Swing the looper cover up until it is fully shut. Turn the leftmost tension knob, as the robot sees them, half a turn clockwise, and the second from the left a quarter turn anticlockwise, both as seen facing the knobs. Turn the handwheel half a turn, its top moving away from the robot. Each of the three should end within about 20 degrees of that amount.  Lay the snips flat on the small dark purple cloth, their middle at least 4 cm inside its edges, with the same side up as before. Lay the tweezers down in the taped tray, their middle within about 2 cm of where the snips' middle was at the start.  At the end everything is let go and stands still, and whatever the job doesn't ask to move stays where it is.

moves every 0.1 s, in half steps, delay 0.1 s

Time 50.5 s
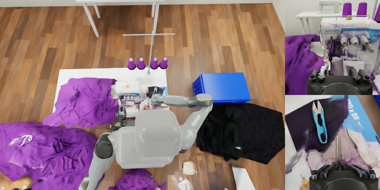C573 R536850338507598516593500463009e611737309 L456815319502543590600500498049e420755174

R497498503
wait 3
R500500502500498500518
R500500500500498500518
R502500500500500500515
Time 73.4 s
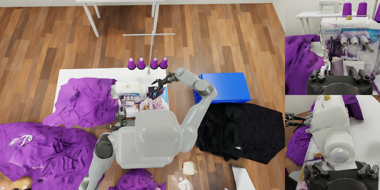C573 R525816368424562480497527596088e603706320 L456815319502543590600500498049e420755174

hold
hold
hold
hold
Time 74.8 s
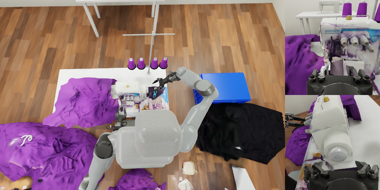C573 R525816368424562480497527596088e604705320 L456815319502543590600500498049e420755174

done
